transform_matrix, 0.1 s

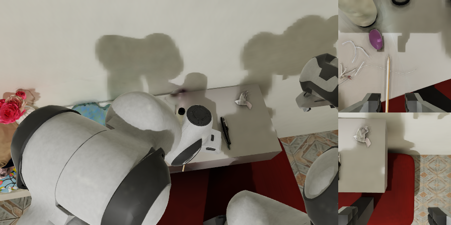R 331 -490 254, -1 0 -100, 0 -100 0, 78. L 305 -76 77, 0 0 -100, -32 -95 0, 27. Camera 27 43 947, 45 -6 -89, -14 -99 0
right matrix: 1.000 0.004 -0.008 0.331 0.004 -1.000 0.000 -0.490 -0.008 0.000 -1.000 0.254; gripper: 0.078
left matrix: 0.946 -0.323 0.001 0.305 -0.323 -0.946 0.003 -0.076 0.000 -0.004 -1.000 0.077; gripper: 0.027

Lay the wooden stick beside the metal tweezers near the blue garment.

right matrix: 1.000 0.005 -0.008 0.331 0.005 -1.000 0.000 -0.489 -0.008 0.000 -1.000 0.254
left matrix: 0.940 -0.341 -0.006 0.297 -0.341 -0.940 0.000 -0.060 -0.006 0.002 -1.000 0.081; gripper: 0.029
